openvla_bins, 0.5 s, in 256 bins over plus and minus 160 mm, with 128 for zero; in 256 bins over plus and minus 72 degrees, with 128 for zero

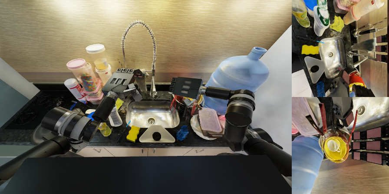R 247 -3 655, -39 65 65, -11 -74 67, 41, tips -25 92 160, -31 133 161, -36 154 137, -34 173 111. L -55 -25 551, 91 -5 41, 39 42 -82, 117, tips -33 -92 164, 54 -218 212, 49 -244 186, 46 -262 153. Base. Camera 724, 0 -67 -75

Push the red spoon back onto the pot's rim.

98 181 142 125 144 77 34 131 129 126 125 108 109 125 107 110 125 107 111 128 128 128 128 128 128 245 128 128 128 128 128 128 128 128 128 128 128 128 128 128 128
